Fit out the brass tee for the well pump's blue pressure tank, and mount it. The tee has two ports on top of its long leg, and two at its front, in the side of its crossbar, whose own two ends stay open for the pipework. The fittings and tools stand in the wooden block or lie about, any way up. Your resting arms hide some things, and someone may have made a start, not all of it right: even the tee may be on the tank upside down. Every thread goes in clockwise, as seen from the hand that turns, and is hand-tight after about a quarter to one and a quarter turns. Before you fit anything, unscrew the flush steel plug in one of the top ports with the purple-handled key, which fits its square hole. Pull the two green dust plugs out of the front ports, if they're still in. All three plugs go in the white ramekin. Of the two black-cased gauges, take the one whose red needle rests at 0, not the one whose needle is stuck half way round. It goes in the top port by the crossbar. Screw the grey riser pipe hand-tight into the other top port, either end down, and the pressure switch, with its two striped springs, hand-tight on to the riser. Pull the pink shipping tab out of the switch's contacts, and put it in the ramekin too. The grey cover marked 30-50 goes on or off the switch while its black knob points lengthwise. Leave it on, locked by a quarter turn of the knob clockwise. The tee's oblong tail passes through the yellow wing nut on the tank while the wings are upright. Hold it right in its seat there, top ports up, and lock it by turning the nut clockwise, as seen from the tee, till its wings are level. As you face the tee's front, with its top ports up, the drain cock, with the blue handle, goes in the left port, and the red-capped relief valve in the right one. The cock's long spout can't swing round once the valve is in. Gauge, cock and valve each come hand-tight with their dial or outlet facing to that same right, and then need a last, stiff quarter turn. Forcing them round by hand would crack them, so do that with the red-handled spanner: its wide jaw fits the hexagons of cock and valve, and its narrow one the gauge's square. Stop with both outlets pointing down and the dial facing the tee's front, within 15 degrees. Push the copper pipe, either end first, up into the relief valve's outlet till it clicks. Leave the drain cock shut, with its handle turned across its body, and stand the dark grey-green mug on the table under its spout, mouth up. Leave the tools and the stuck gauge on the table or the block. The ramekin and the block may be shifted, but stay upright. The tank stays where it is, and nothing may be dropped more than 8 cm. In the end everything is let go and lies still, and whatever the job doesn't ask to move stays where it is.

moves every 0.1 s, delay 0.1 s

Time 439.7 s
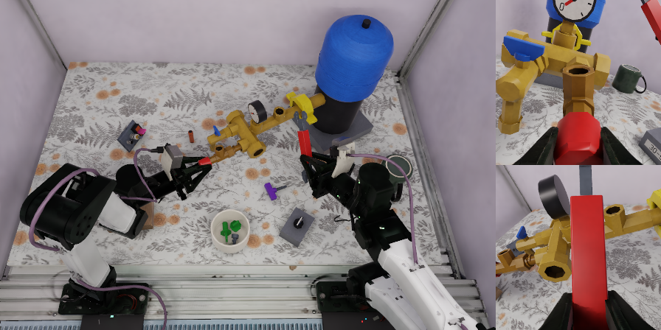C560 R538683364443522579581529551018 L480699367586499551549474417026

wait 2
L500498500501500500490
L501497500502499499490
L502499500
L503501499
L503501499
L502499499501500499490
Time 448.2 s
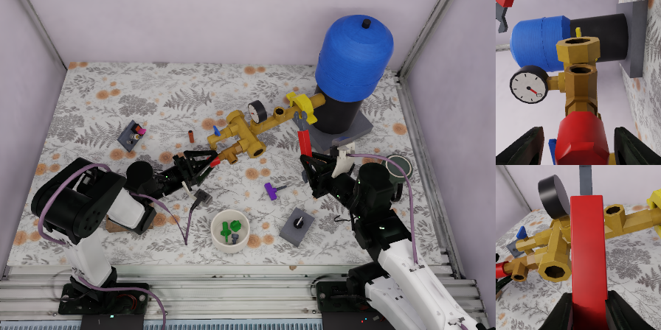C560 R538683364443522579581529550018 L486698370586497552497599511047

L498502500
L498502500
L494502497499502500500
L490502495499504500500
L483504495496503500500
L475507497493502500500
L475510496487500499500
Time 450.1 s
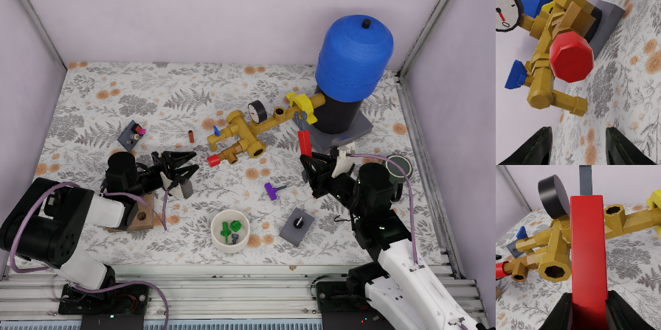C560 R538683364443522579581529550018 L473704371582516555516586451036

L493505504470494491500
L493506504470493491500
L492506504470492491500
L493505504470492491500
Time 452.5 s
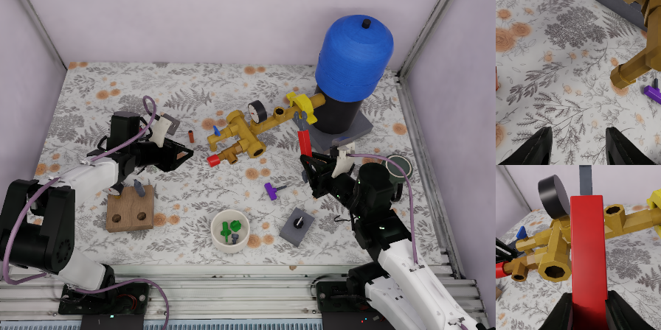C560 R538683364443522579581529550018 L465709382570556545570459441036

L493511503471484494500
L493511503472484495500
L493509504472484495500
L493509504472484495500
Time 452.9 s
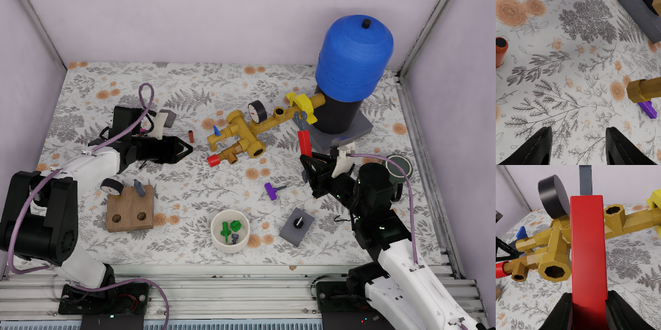C560 R538683364443522579581529550018 L464711384567562541574444463036

L492508504472483495500
L492509503472483496500
L493510502472483496500
L493509503472483496500
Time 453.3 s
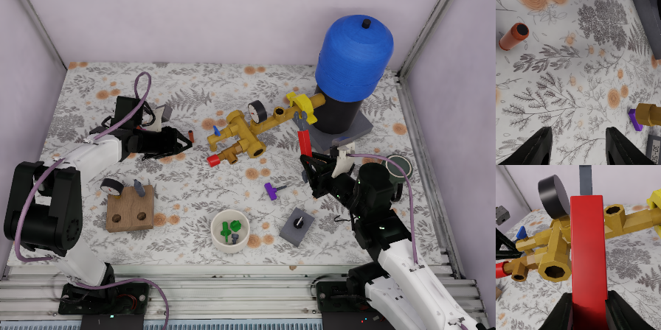C560 R538683364443522579581529550018 L463712387565567536575434488036

L493510503472482497500
L493509503472482497500
L492509502473482497500
L493509501473482498500
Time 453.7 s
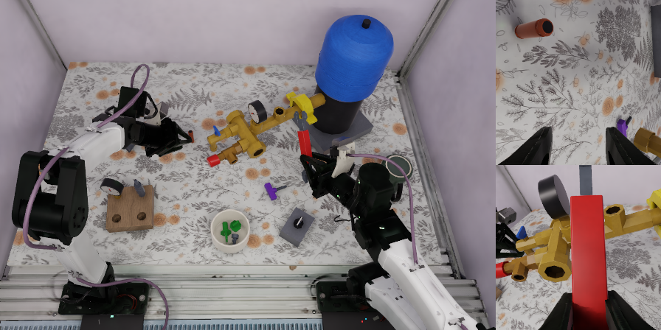C560 R538683364443522579581529550018 L463713389562572530572432514036

L492509501472481498500
L493509501472481498500
L493509501472481499500
L492510500472481499500
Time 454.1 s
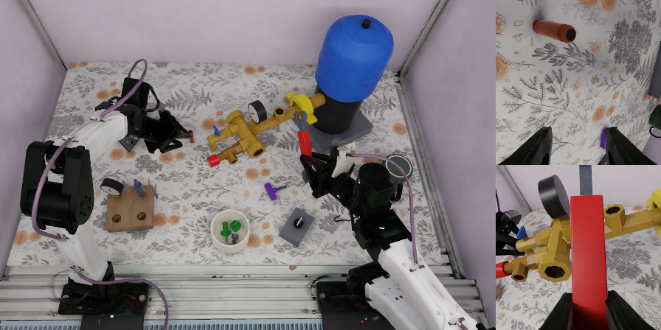C560 R538683364443522579581529550018 L462714392560576525566436539036

L492509500472480500500
L492509500472480500500
L492509499472480500500
L492509499472480500500
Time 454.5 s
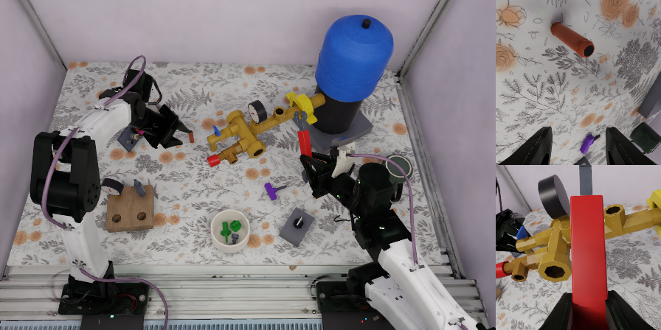C560 R538683364443522579581529550018 L462715395557580519556445562036

L492509498472480501500
L492509498471479502500
L492509497471479502500
L492509496471479502500
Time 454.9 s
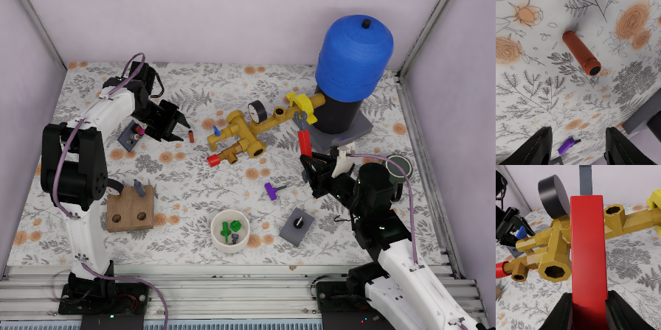C560 R538683364443522579581529550018 L461716398555583512544459580036

L492509495471479503500
L492509497472480503500
L492507498475482503500
L493507496479486502500
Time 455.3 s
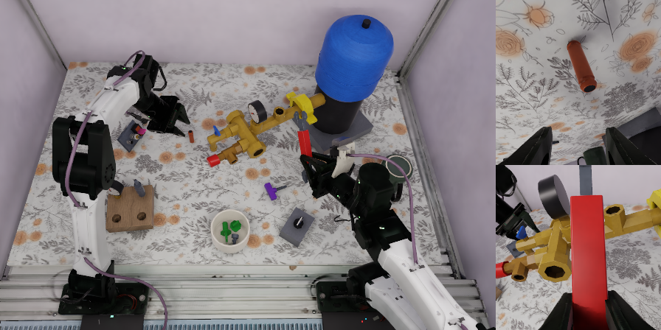C560 R538683364443522579581529550018 L461717402553585506528476593036

L493507493482489502500
L493506493485491502500
L494505495487492502500
L494505497489493502500
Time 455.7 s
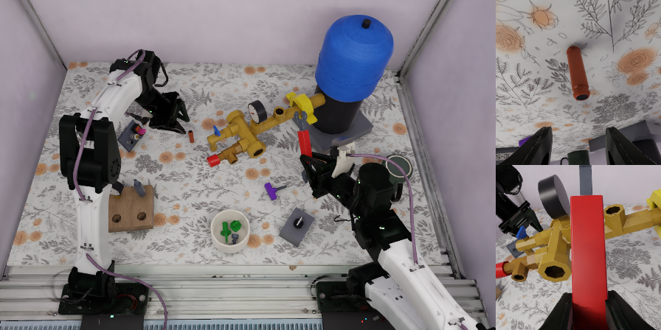C560 R538683364443522579581529550018 L461717404552586502519486597036

L494506498489494502500
L494506496490495501500
L494506493491496501500
L494506489491497501500
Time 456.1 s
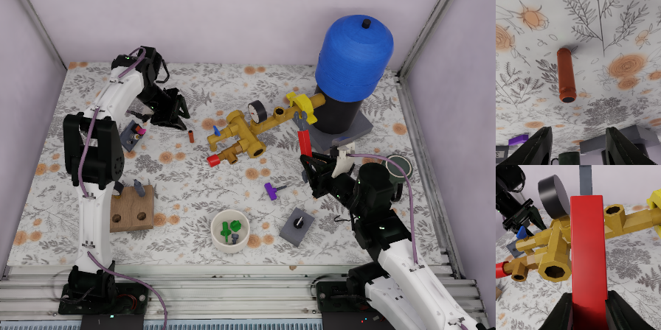C560 R538683364443522579581529550018 L461717407551586502515489598036

L494505489492498501500
L494505489492498501500
L494505490493499501500
L495504491494499501500
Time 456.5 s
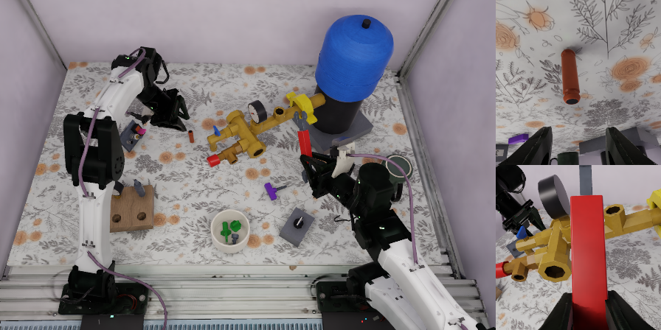C560 R538683364443522579581529550018 L461718406551586500514491599036

L496503494496499501500
L499501496
hold
hold
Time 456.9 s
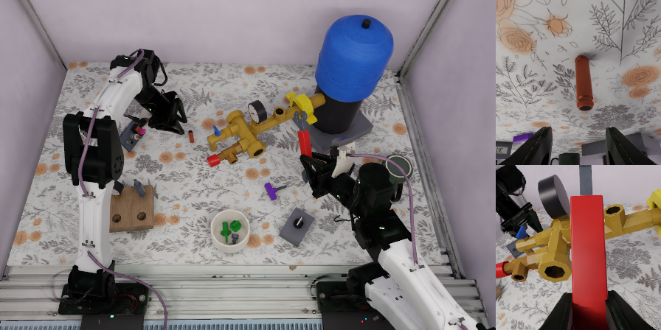C560 R538683364443522579581529550018 L460719404550586497513496599036

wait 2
L501501502497498500500
L501501503494495501500
L501501504494495501500
L500502501495496501500
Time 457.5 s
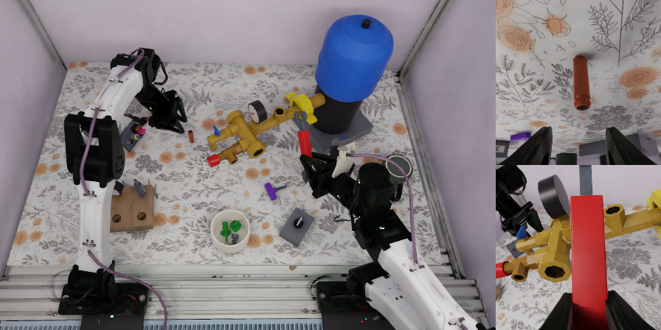C560 R538683364443522579581529550018 L460718405550587497510498599036

L500502497496498500500
L500501497
hold
hold
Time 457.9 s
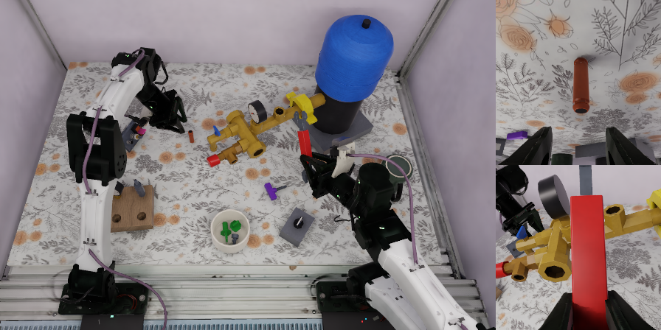C560 R538683364443522579581529550018 L459719405549587495508501600036

hold
L503502502501500500500
L506504505503500500500
L508506505
L509509506503501500500
L508512504
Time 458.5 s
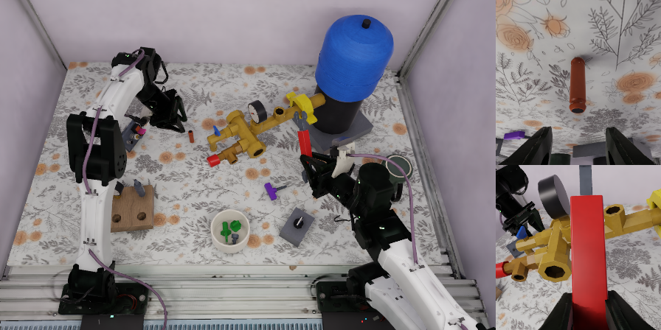C560 R538683364443522579581529550018 L460719406550587496507500600036

L508514502
L510517501
L512519500501501501500
L513521498
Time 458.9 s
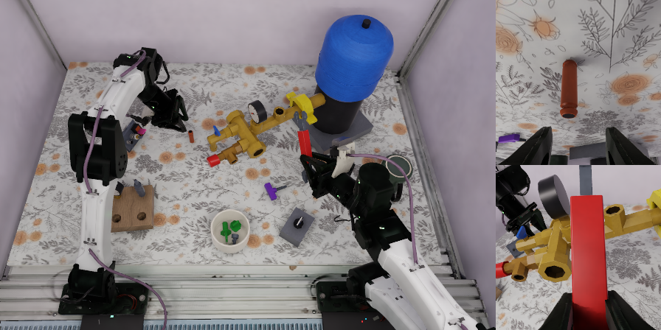C560 R538683364443522579581529550018 L460721407550587498506499600036

L512521497
L510516498
L509512500
L508509501
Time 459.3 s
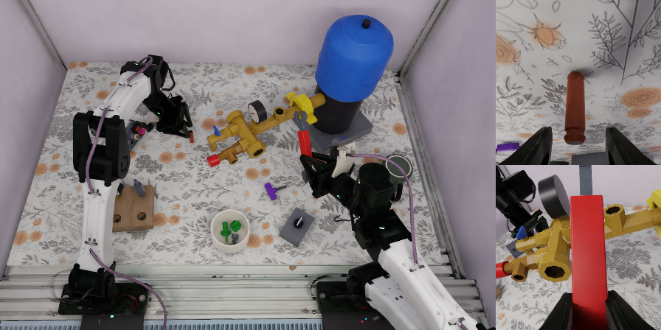C560 R538683364443522579581529550018 L463726406549587496506501600036

L509509500502501500500
L508508499
L508508498500502500500
L508510496
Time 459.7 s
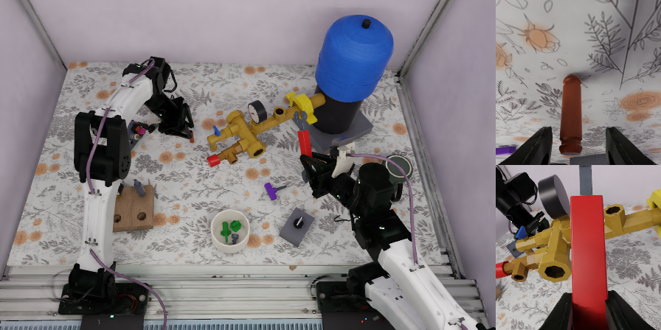C560 R538683364443522579581529550018 L464727407549587497506500600036

L507509496
L507508496
L506508496
L505508497
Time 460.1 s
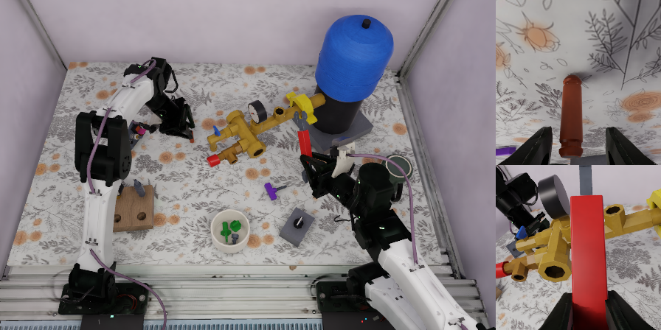C560 R538683364443522579581529550018 L464728407549587497506500600036

L505508497
L505507497
L505507497
L504505498
L502502500500500500464
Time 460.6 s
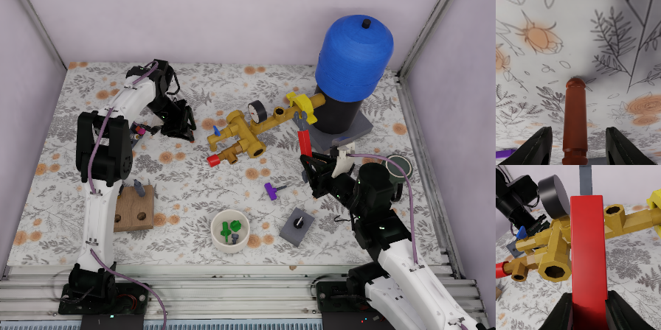C560 R538683364443522579581529550018 L465730406549587496507500600036

L500500501500500500464
L499499501500500500479
L499499500500500500488
L499499500500500500488
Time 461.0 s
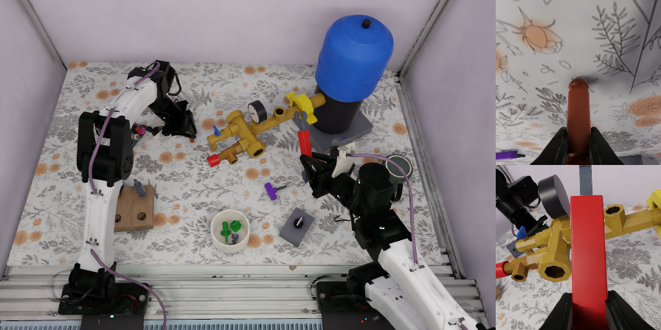C560 R538683364443522579581529550018 L466730406549587496508500600013

L499499500500500500488
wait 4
L496495498499499503490
L494490496498499505490
L495480497501498510490
L496471500504498513490
L504458503510499517490
L511446503515500519490
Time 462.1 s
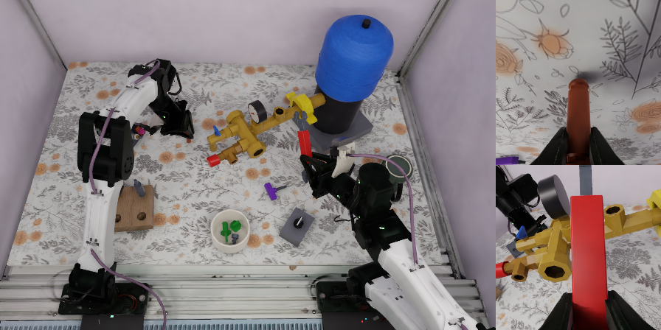C560 R538683364443522579581529550018 L464729405542591495507502600013

L515434502519500520490
L516425500522500521490
L515417501526498520490
L513416501527497520490
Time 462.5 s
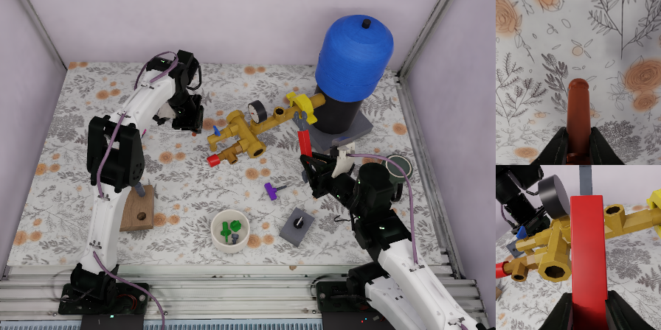C560 R538683364443522579581529550018 L471719405524597505512492599013

L513418497527496519490
L512420496528496519490
L512421492528495518490
L512419490529495518490
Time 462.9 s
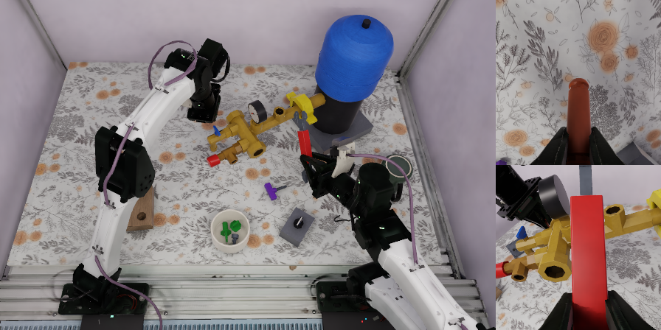C560 R538683364443522579581529550018 L480702403507597525517474595013

L516415490532494514490
L519416490534494512490
L520428486533494511490
L520434484532494511490
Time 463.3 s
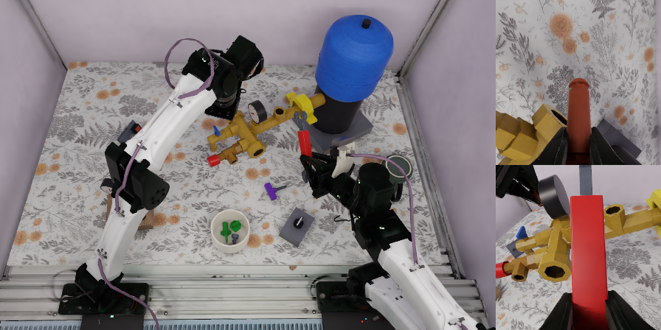C560 R538683364443522579581529550018 L490681399496587550521452585013

L519442482532494511490
L518441481533494510490
L518440478534494508490
L519435477535494505490
